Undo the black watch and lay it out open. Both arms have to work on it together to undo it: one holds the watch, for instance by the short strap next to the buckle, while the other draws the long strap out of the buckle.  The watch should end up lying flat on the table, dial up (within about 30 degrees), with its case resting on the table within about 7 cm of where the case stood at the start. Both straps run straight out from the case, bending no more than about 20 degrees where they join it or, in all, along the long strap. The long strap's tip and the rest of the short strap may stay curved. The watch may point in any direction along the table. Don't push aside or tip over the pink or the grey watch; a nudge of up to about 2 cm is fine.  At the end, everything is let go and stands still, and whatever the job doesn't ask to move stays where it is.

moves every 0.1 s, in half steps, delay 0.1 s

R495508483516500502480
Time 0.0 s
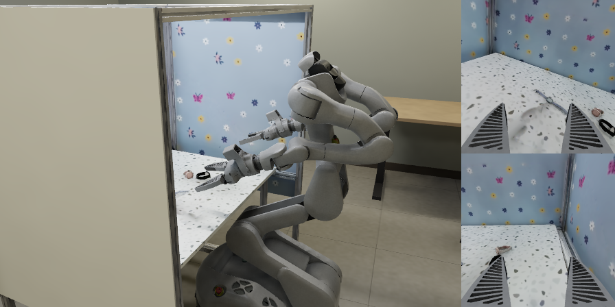C520 R518659741413538533537504593119e661612662 L471660623416542534524471593119e627612575

R490514465531500502480
R487522451536496498469
R482522451535492496480
R472520453533488491470
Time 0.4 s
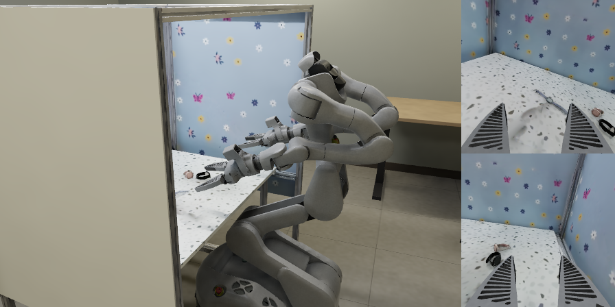C520 R516662733413529540536482592074e663610664 L471660623416542534524471593119e627612575

R463518457529486486482
R456518466523482482476
R452516472519480477487
R445512477514478475483
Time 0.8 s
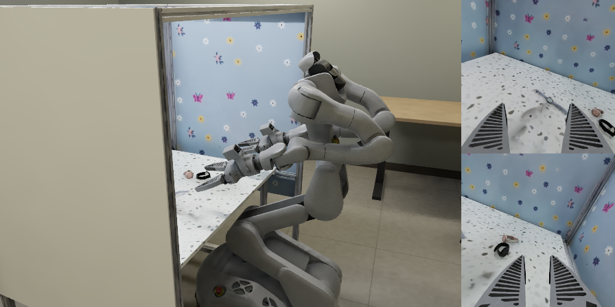C520 R508667725413535534520462590039e661618670 L471660623416542534524471593119e627612575

R444510484507478474492
R441506492500476474489
R438502497499476477494
R435502500496476480492e370618600
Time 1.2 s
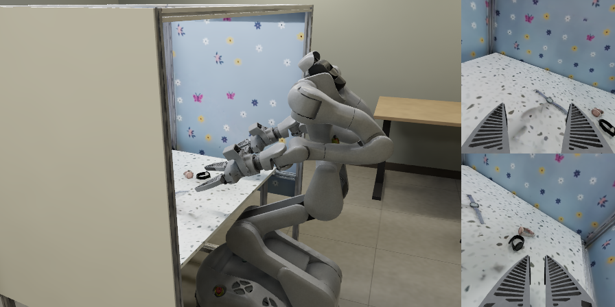C520 R499672721417553519496460592024e647637682 L471660623416542534524471593119e627612575

R434504501492476480500e353602610
R431508511488476481500
R428508514487476484500
R430516509483474485500
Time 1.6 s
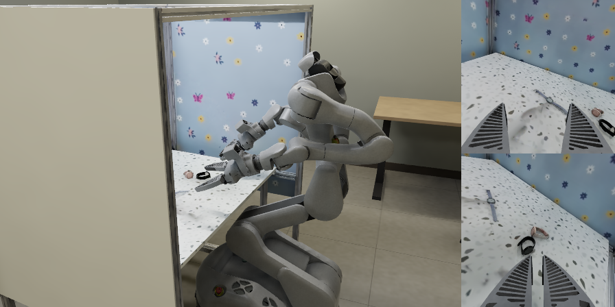C520 R487676720425566498473472592019e622652702 L471660623416542534524471593119e627612575

R433520510482476488500e391512572
R438524508480478493500e416502549
R448522504481480497500
R458522504484484498500
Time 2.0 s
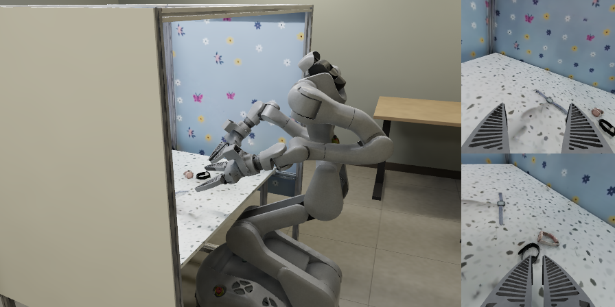C520 R476682721431569477457487589019e605655715 L471660623416542534524471593119e627612575

R475510502491492499500
R481508501492494501500e490492534
R484510498490492502500e495490541
R484516513494494500500
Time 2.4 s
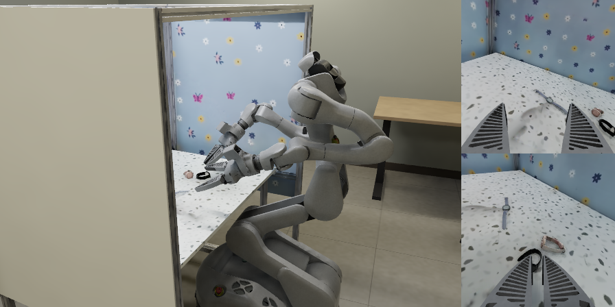C520 R472684720433567468452494587019e600654719 L471660623416542534524471593119e627612575

R485512506494496500500
R486506503494496500500
R489504500494496500500e498490531
R489504500e502488536
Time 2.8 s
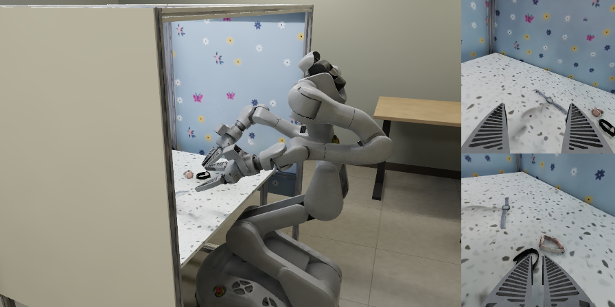C520 R469686720434565462449498586019e598653722 L471660623416542534524471593119e627612575

R491508506498496501500
R492506501496494502500
R494504500
R496500502
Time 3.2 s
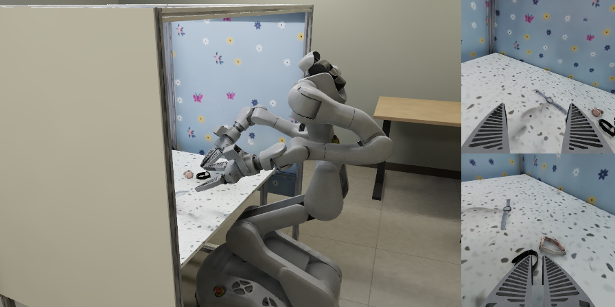C520 R468688721434564460447499585019e598652726 L471660623416542534524471593119e627612575

Re502496514
Re503496514
R500500500
R500500500
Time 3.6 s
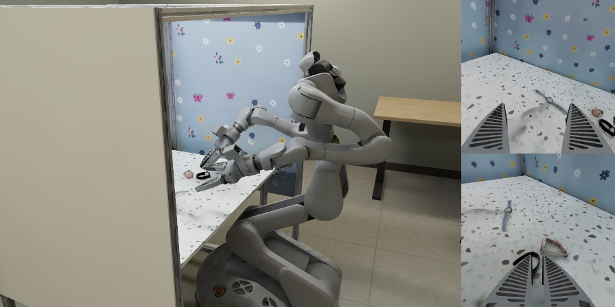C520 R467688719434563459447500585019e598652726 L471660623416542534524471593119e627612575

R508492503
R510494503
R505498502
R503502503
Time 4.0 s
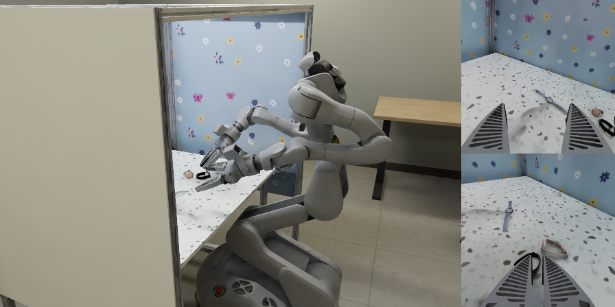C520 R468686719434563459447499585019e599652725 L471660623416542534524471593119e627612575

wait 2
R498510505497512499500
R495518509499522498500
R491520499499516498500
R488518487
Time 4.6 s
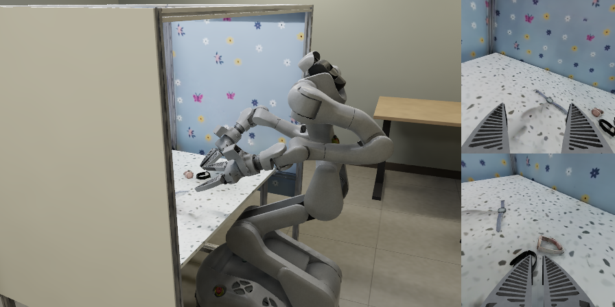C520 R467689720431564465455500589019e599653722 L471660623416542534524471593119e627612575

R484516492
R482512492
R483510494
R484510493
